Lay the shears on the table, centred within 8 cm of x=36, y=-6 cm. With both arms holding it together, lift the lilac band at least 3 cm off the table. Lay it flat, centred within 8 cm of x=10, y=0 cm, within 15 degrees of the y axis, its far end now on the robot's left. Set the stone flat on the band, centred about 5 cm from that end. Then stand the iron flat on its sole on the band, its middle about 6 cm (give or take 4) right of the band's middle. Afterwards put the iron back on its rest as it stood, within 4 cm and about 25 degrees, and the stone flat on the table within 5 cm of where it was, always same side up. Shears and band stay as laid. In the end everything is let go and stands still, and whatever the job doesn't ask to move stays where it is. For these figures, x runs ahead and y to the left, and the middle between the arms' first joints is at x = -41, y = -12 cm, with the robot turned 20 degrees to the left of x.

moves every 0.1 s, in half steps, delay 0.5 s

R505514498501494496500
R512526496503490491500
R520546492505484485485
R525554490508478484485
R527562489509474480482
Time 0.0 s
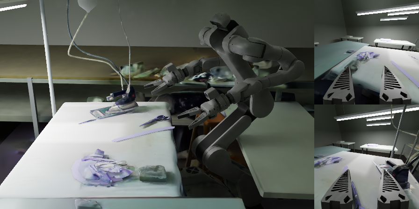C520 R485651748412534467464499593119e643604785 L530655627412536469465498594119e683600680

R528566487510474478490
R526562486511476481483
R523556489510478484489
R518540492506484489495
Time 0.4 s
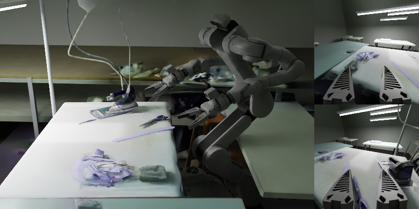C520 R488659747419543459455499589102e640607790 L530655627412536469465498594119e683600680

R513532494505488491491
R512530496507488492491e469510538
R512528496507488492495e470510536
R510524497505490493500
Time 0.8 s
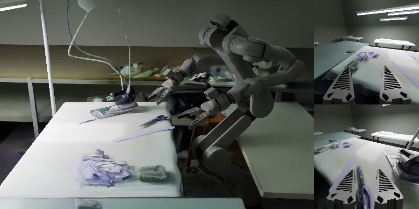C520 R494671745434556451440500580078e634613799 L530655627412536469465498594119e683600680

R508518496502494494500
R503510499
R503508497501496498496
R505512498503496497500
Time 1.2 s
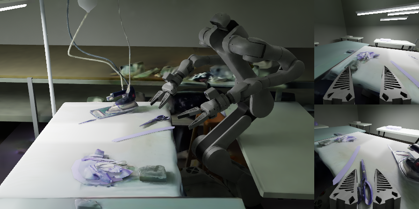C520 R496677744441562448434500575068e629615805 L530655627412536469465498594119e683600680

R504512499503496497500
R503512499503496497500
R503512497503496497500
R503508499
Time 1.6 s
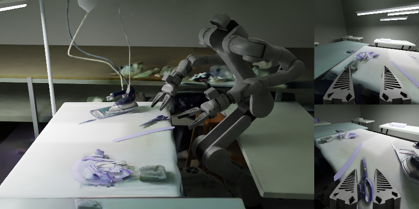C520 R498680744445564447431501573067e626617808 L530655627412536469465498594119e683600680

Re494496511
Re497496509
hold
hold
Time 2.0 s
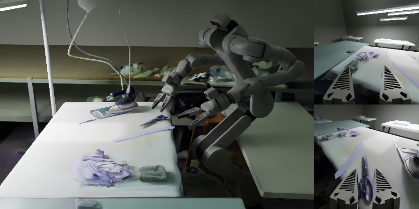C520 R498682744447567447429500571064e624617810 L530655627412536469465498594119e683600680

hold
R489520494500498500495
R478540484500494500495
R467552473499494502493
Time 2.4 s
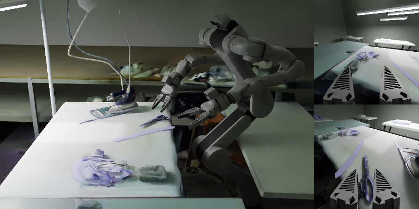C520 R498682743448567447429500570064e622618811 L530655627412536469465498594119e683600680

R461556471499494502500
R470536483
R477520492
R486518491
R489512494
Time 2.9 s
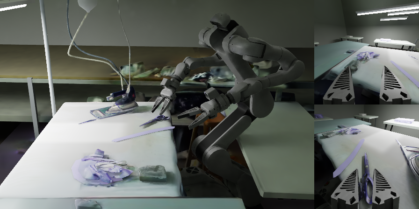C520 R496690740450567445427501569057e619621812 L530655627412536469465498594119e683600680

R492504497
R495500496501500503460
R497500497501500503460
R497498497500500500465
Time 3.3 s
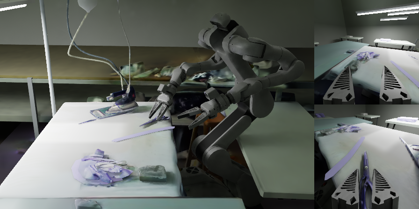C520 R493696738451567445426502567055e614625812 L530655627412536469465498594119e683600680

R497496497500500500480
R499498497500500500480
R499498497499500502480
R496486499
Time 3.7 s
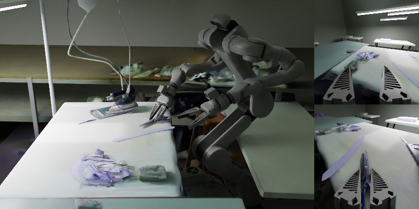C520 R492697738450567445426501568021e613626811 L530655627412536469465498594119e683600680

R494478500
R491464501
R490454498
R489454496
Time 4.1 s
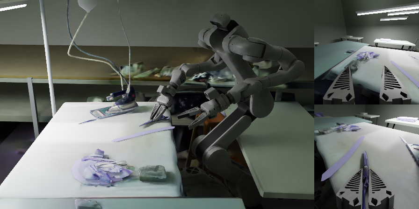C520 R492697737450567445426501568021e613626811 L530655627412536469465498594119e683600680

R491460497
R494478498
R499492497
hold
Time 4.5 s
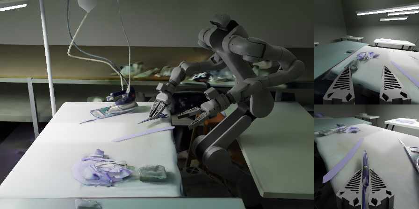C520 R490691738450567445427500568021e612627811 L530655627412536469465498594119e683600680

hold
hold
hold
hold
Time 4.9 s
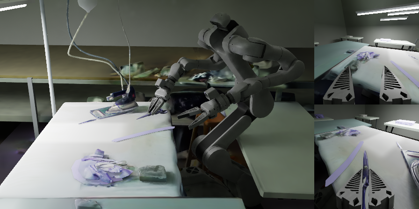C520 R489686738449567445427500568021e609629811 L530655627412536469465498594119e683601679

hold
R476498491 L489504500498506495500
R452500480500504500490 L478506501495512490500
R433500474500506500490 L466502505494516487500
R427498474500506500490 L464502506494518487500
R422498474499506502490 L462500505491520488500
R449498484 L473496505494512494500
R449498484502506501490 L473496505493512495496
R440502478503506499490 L473502505490516492496
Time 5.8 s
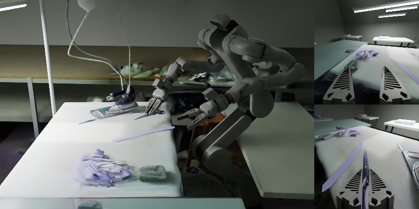C520 R482686734449567446428501569021e602634809 L527657627413542473471503596119e682606674

R424496475499508502490 L467504503487518489500
R444496484499506502490 L475500504490512492500
R447498483500506500490 L475496499489514496500e476516438
R438502478500506500490e437514475 L472502501488516493500e471510428
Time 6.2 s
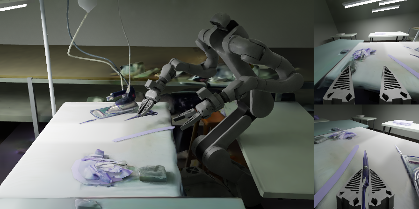C520 R471686730448567448430501571021e589642804 L522658627414546479481509598117e677615664

R425498473499506502490e428512470 L471508504486518491500
R446498485 L478504503489514494500
R446496485502506501490 L478504501489514496495
R437502479502508501490 L476508502487516495495
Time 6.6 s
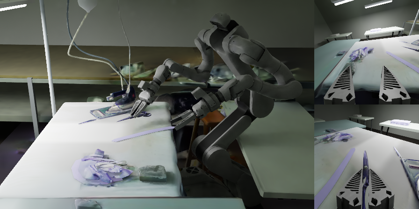C520 R460686725446567450433501574021e577646798 L517659628415550484492517598115e671621652

R424498475499508502490 L473508499484518492500
R446498485e454498481 L480504497489512494500
R446496485502506501490e451496482 L478502496489512496500
R435500479502506501490 L475506499485516495500
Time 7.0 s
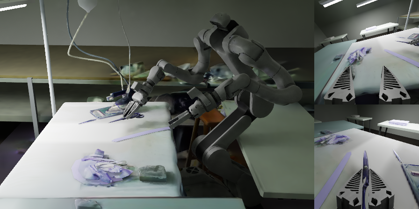C520 R449686721444567451435501576021e566648792 L513660628416553489503525597113e666622640

R424496475499506502490 L472508501483518494500
R447496483 L482506498489512496500
R444494484501506503490 L480506497489512496500
R435500479502508501490 L475506499486516497500
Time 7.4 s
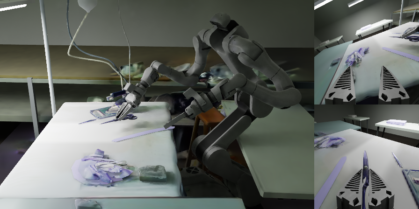C520 R438687717442567454438501578021e556649786 L508661628417555493513532594109e660621629

R425496473500508500490 L468504499484520496500
R447496483 L478502501489514496500
R445496480501506503490e462486482 L477502498487514495494
R436502477501506503490e456480476 L475506499485516495494
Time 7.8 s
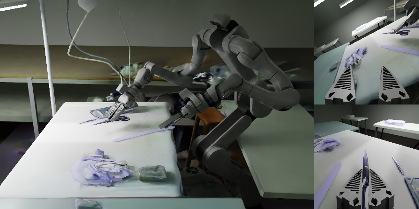C520 R427687712441567455440501580021e547647780 L504663629418558496524539589109e654618620

R428498476499506502490 L470504495484518496500
R450496486 L477500498490512498500
R465508485 L477502498489512496500
R470522489501502503490 L475504499486514493500
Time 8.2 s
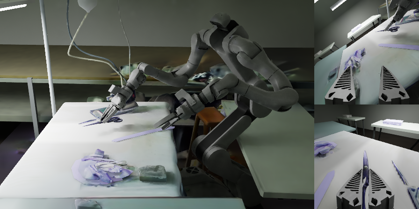C520 R416687708440568458444501583021e538645773 L500664629420560500535546582107e648614613

R472524490 L475502493486514493500
R476520489 L477500492489512496500
R485512495 L486500497494508498500
R491510497 L487500502494508498500
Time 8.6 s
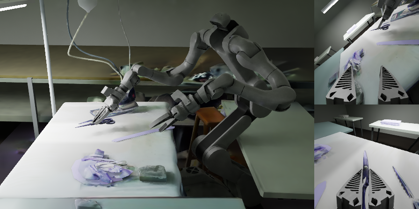C520 R406688704438567459446501584021e532642769 L495665630422562503544551574103e641610606

R492514497 L486504503493508495500
R494516498 L484502498491508497500
R494514498 L485498495492508497500
R494512498 L486500497494508498500
